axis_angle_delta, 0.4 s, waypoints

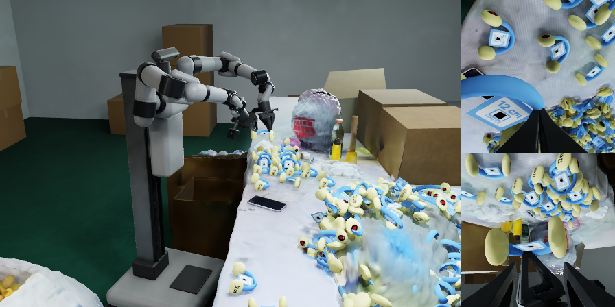R 350 117 291, 25 67 -70, -92 38 4, 43. L 408 211 263, 28 -6 -96, 64 75 14, 0. Camera 881 -1586 820, -33 88 -34, 94 35 0

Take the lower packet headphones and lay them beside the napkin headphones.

right position: -1.7 1.0 0.1; rotation: -0.35 -0.64 0.68 9.4; gripper: 4.4
left position: 0.0 0.0 0.0; gripper: 0.0
